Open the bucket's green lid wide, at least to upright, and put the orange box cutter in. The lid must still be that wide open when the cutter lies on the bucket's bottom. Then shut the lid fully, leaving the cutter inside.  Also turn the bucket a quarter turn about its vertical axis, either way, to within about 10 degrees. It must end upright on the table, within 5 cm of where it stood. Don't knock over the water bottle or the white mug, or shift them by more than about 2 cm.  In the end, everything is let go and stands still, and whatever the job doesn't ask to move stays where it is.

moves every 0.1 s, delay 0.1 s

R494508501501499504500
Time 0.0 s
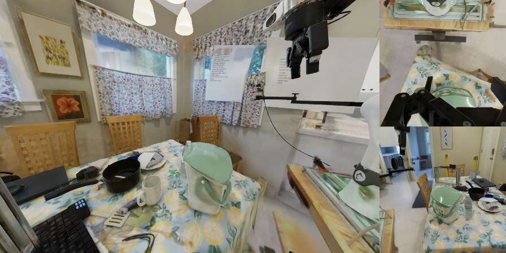C515 R585488339521597492462501407088e684429312

R488516503503499508500
R474535506506498517500
R466551508509496525500
R459565508512495532500
R457573508513494536500
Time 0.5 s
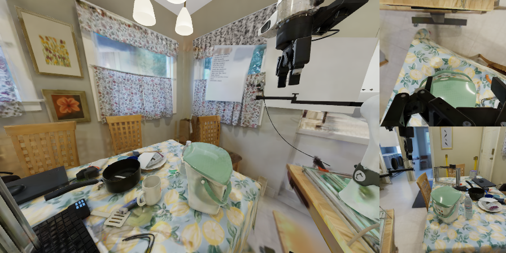C515 R570503343496600501464500407088e687430311

R460572507513494536500
R464569507512494534500
R475553505509495527500
R482538503507496521500
R490519500504497513500
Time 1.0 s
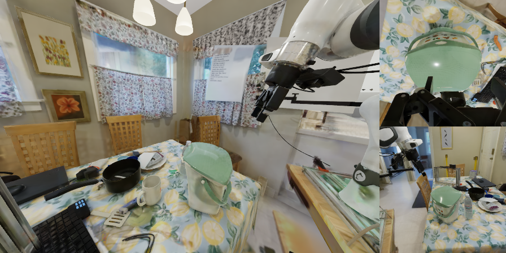C515 R557525346463592513468500405088e691432310

R494507498502497508500
R496500497501498504500
R497498497500498503500
R498498496
R498498496
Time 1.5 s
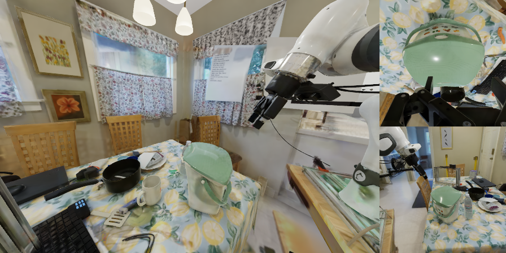C515 R556527346458590514469500405088e691432310

R499499497
R500499498
hold
hold
hold
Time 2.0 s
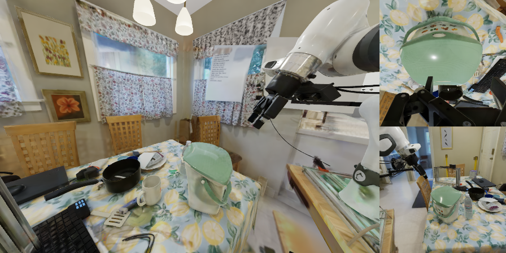C515 R555527345457589513471500404088e691432310

hold
R501509500501504502460
R501519500502508503460
R501541501505517506460
R500560503507525508460
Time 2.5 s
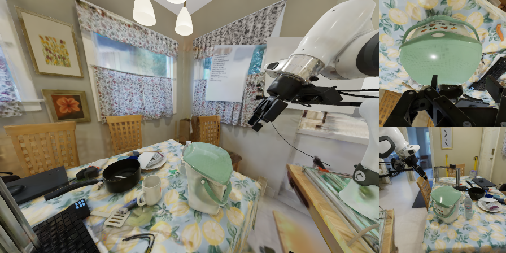C515 R555530344453587517466500406065e687433305

R500580505508532511460
R499593505509535512460
R497595503508536513460e377538402
R496599500507538515465e381564392
R496595498506536514475e395572399
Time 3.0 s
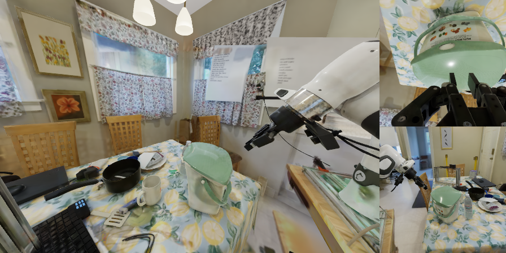C515 R556549346452578540441505419016e669436286

R498593497504534513485e409579407
R500581498503528510495e425571423
R502569499502523508500e441561440
R502553501502517505500e456548457
R498532501501511504500
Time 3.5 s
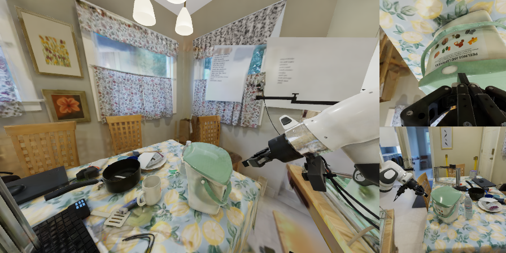C515 R558569346457572555423503436000e651448268

R490511499500505504500
R486503494498503504500
R486502491497502503500
R486502490497501503500
R489502492497501502500
